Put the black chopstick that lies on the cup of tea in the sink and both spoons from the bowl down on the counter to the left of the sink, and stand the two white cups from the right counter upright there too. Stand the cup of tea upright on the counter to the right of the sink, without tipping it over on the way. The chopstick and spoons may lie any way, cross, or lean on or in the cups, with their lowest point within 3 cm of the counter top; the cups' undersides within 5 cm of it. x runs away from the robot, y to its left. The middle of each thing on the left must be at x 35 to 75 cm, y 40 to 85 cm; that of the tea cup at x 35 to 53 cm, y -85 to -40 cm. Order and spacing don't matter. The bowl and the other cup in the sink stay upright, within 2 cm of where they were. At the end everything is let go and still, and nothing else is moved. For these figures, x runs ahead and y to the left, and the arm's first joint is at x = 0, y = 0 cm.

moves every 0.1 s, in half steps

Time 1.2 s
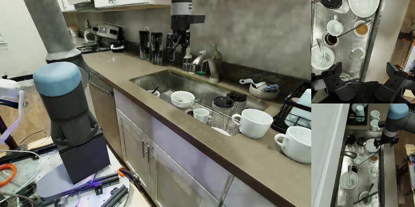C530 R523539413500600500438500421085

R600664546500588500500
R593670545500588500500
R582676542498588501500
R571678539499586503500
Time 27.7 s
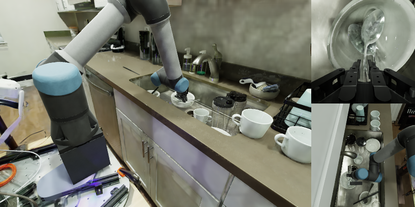C530 R549623473537592509563468571014

R505508502
R505506502
R505506502
R505506502
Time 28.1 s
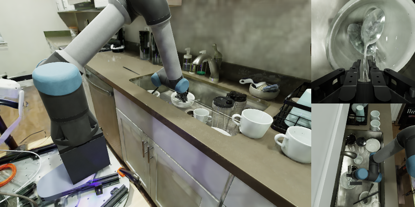C530 R549624474537592509563468571014

R504506503
R503504501
hold
hold
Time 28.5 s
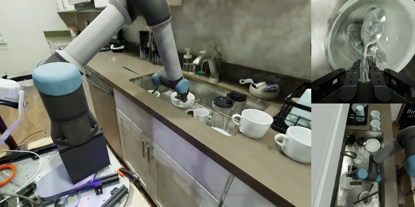C530 R549624474537592509563468571014

hold
hold
R501500502500500500486
R501500502500500500486
R500500500500500500486
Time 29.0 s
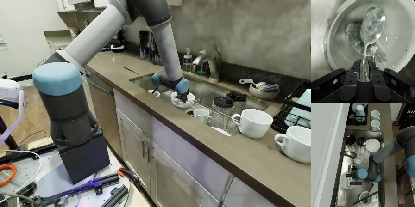C530 R550624474537592509563468571011

hold
R500500500500500500493
R500500500500500500493
R500500500500500500493
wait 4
R501474497
R503450496
R504418495
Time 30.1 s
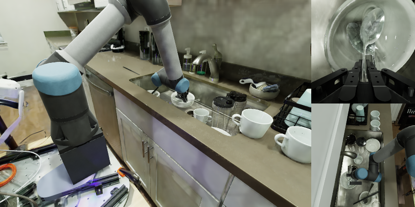C530 R550623474537592509563468571008

R504394495
R496374514502500504493
R486362533501500506493
R469358565502500512493
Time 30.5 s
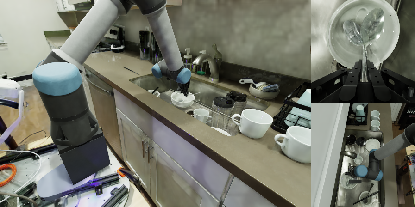C530 R550609475536593509563469571008

R456358592503502519493
R461390580504502516493
R455390593505502518493
R449386600506502520493
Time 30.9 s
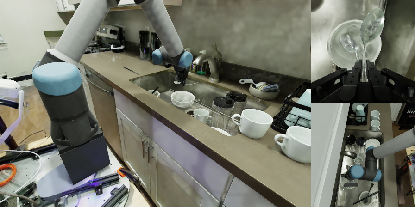C530 R545596484529595510566473570008

R447382608506502520493
R444378612504502520493
R450394597505502518493
R458408582504502516493
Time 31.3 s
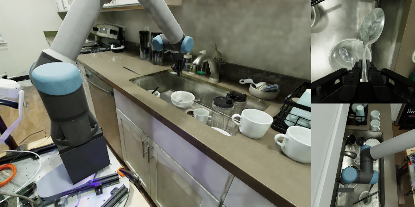C530 R540585495521597511569477569008

R470434557503502510493
R481454537501502506493
R487470523
R493480513
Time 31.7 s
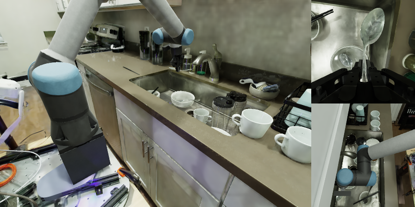C530 R537578502517598511570480568008

R495484507
R497488506
R497488504
R497492504
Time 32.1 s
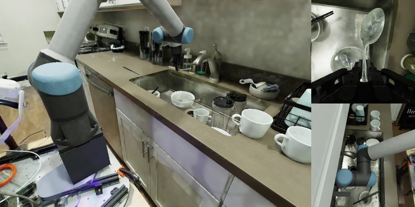C530 R536577502517598511571480568008

R498494501
hold
hold
hold
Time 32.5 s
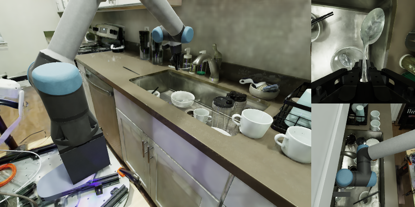C530 R536576503517598512570479568008

R501504497
R501504497
R502504499
R502504499
hold
hold
hold
hold
R500504500
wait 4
